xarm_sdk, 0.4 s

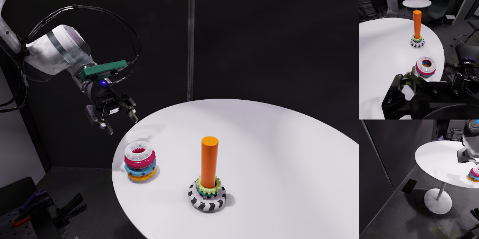R 452 30 149, 7 -77 -64, -99 -10 1, 88. Camera 189 -489 481, 60 63 -48, 72 -70 -2
arm.set_servo_cartesian([452.1, 29.6, 149.5, 179.1, -50.4, -83.3])
arm.set_gripper_position(850)

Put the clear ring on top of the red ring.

finish()
